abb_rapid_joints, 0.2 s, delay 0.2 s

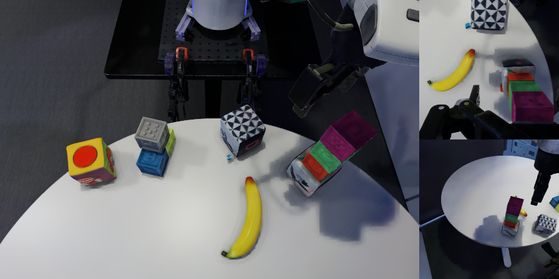R joints 7 -8 13 -143 -1 134 -12, 425 149 266, -1 -5 -100, -55 83 -4, 88. Camera 673 -19 615, -45 -1 -89, -2 100 0
MoveAbsJ [7.4,-7.9,13.0,-143.3,-0.8,134.0,-11.9], vmax, fine, tool0;
g_MoveTo 88.3;

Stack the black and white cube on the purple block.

MoveAbsJ [6.3,-8.4,10.3,-152.0,2.7,143.4,-17.5], vmax, fine, tool0;
g_MoveTo 88.4;
